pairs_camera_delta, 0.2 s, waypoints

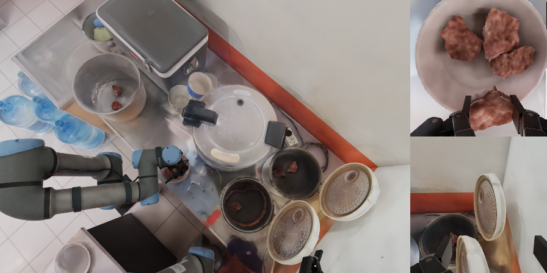R 358 356 593, 62 -45 64, 69 70 -18, 87. L -189 131 1138, -18 20 96, -79 55 -26, 44. Camera 1225, 0 -22 -98

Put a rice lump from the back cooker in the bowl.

L: position x=-6 y=-3 z=+5 rotation rx=-0.2 ry=+0.3 rz=+0.2 grip=-1
